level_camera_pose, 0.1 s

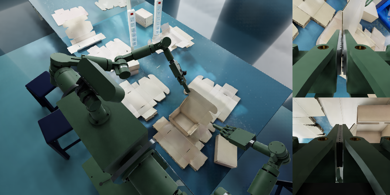R 442 905 341, -45 61 65, -79 7 -60, 0. L 285 846 577, 51 59 -63, -34 -53 -77, 1. Camera 1033, 0 85 52, 100 0 0
R611726335455561565421507440000 L571711394551559437466447423001

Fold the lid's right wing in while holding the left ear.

R614729339456561565421507440000 L571711394551558437466446423000
